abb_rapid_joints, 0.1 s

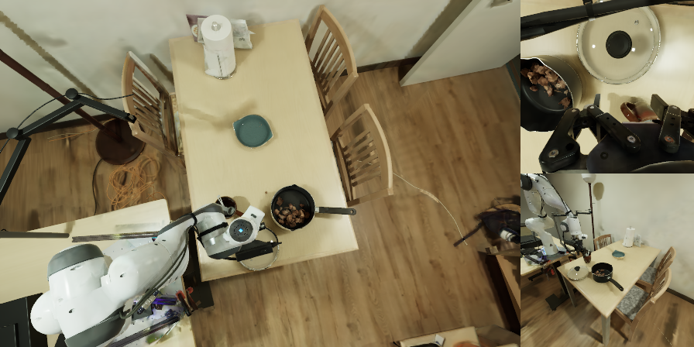R joints 9 8 0 -142 1 153 -81, 483 81 172, 5 1 -100, -100 -1 -5, 79. Camera 509 37 1368, 7 22 -97, 96 -27 1
MoveAbsJ [9.3,7.9,0.2,-142.2,1.3,153.3,-80.9], vmax, fine, tool0;
g_MoveTo 78.8;

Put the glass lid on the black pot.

MoveAbsJ [7.4,12.3,-1.3,-139.6,1.7,153.9,-82.2], vmax, fine, tool0;
g_MoveTo 78.2;
